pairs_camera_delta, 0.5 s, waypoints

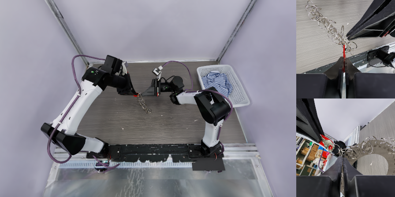R -25 -27 751, -99 3 -14, -14 -8 99, 3. L -75 -31 698, 49 9 87, 85 -25 -46, 4. Camera 856, -3 -49 -87

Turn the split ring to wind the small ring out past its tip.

R: position x=-1 y=-2 z=-1 rotation rx=+0.5 ry=+0.5 rz=+0.8 grip=-3 | L: position x=+3 y=+6 z=+4 rotation rx=-2.4 ry=+0.6 rz=-0.1 grip=-4
